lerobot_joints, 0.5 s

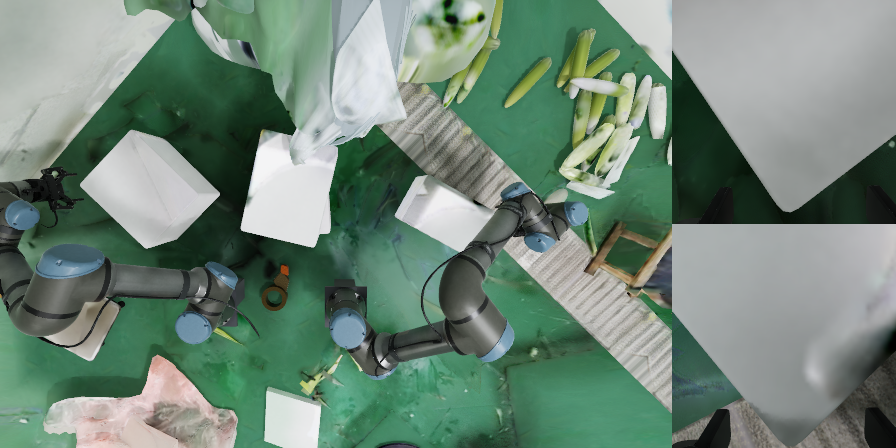R joints -141 -140 -69 -78 95 -163, 345 -844 218, -12 32 -94, 93 36 0, 87. L joints -26 -128 -84 -70 77 146, 450 737 275, 9 -31 -95, -99 -17 -4, 87. Camera 452 -213 1565, -10 0 -99, 1 -100 0
{"right_j1.pos": -140.8, "right_j2.pos": -140.4, "right_j3.pos": -69.4, "right_j4.pos": -78.3, "right_j5.pos": 95.0, "right_j6.pos": -162.7, "right_grip.pos": 100, "left_j1.pos": -25.9, "left_j2.pos": -128.1, "left_j3.pos": -84.0, "left_j4.pos": -69.9, "left_j5.pos": 77.3, "left_j6.pos": 145.9, "left_grip.pos": 99}

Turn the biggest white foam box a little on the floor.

{"right_j1.pos": -134.0, "right_j2.pos": -133.8, "right_j3.pos": -71.8, "right_j4.pos": -80.5, "right_j5.pos": 94.9, "right_j6.pos": -152.8, "right_grip.pos": 100, "left_j1.pos": -25.9, "left_j2.pos": -128.1, "left_j3.pos": -84.1, "left_j4.pos": -69.9, "left_j5.pos": 77.3, "left_j6.pos": 145.9, "left_grip.pos": 100}
